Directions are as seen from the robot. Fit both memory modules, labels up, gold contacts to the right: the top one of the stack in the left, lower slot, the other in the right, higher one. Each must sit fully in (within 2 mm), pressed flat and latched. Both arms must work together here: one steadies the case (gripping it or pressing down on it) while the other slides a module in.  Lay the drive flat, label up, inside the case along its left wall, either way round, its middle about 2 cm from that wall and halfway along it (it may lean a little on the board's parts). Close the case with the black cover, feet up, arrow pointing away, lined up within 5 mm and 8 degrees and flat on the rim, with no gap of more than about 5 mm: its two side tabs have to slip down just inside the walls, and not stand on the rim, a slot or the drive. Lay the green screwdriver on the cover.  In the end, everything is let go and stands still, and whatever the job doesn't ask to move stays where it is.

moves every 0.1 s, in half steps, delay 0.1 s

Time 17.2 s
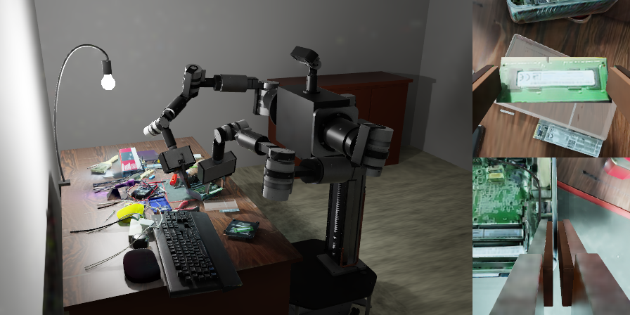C520 R449696696538582457425500434003e444613805 L475687676491591541584485552063e530612575

L461512596478486503500e459418655
L462512582479486505500e477430647
L465512566482486508500e489444630
L473508552484490509507e498458606
L479506535489492507500e502472577
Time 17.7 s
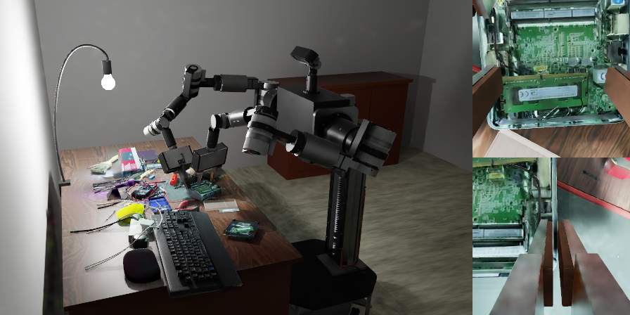C520 R449696696538582457425500434003e444613805 L466690696482595524577498563060e522595608

L489504519494496504507e503486544
L500500500500500500500
L500500500500500500507
hold
L499500502500500500507
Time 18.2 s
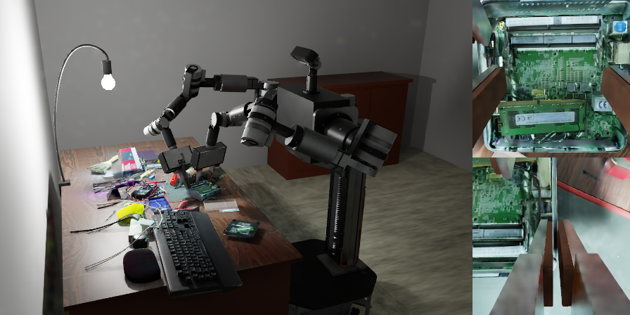C520 R449696696538582457425500434003e444613805 L464691699479596520576503565056e522592617

hold
L500500500500500500507
hold
hold
hold
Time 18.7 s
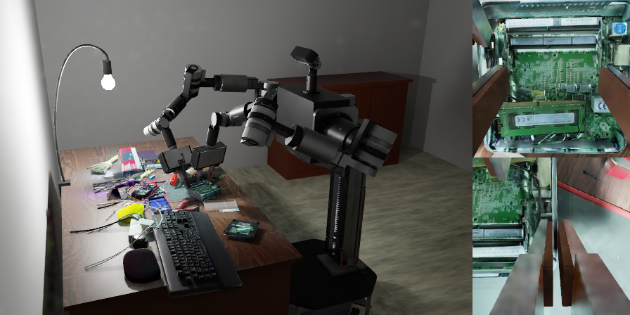C520 R449696696538582457425500434003e444613805 L464691699479596520576503566052e522591616

L505502493505500508517
L507502486513500517517
L509500482512502515500
L509500482510502512500
L505502485510500512500
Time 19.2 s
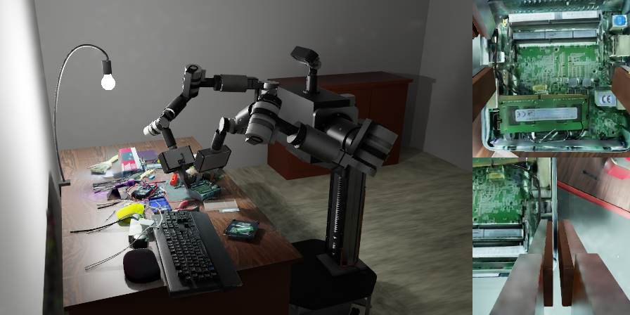C520 R449696696538582457425500434003e444613805 L465691697470591528576505565069e524587610

L505502485509500512500
L507500488507500511500e508494473
L503500491504500508500e502504477
L505502493504500506500
L505502493506500506500
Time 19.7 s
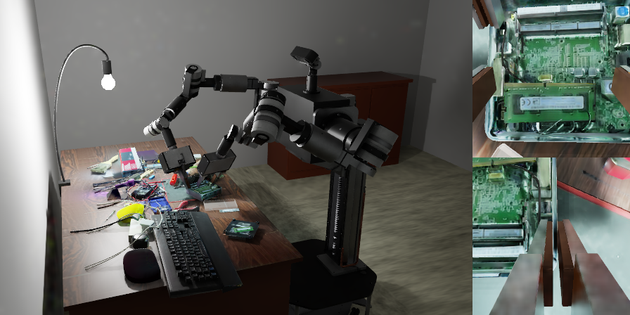C520 R449696696538582457425500434003e444613805 L467691694460585535575508566069e527584602

L505500493506500506500
L505502493506500506500
L503502492504500506500
L503502492504500506500
L504500495504500506500e495538462
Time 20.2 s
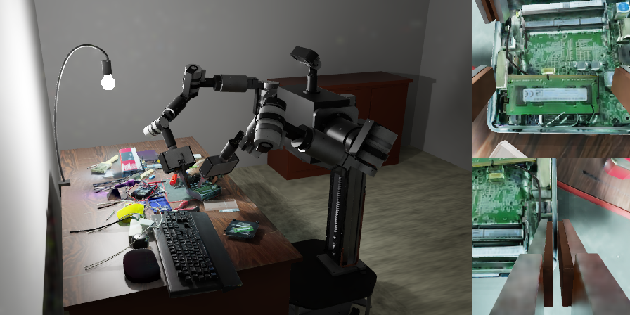C520 R449696696538582457425500434003e444613805 L467691692455580539575510566069e527588595

L503502497503500503500
hold
L503502499502500501500
L503502497503500503500
L503502497503500503500e498532476
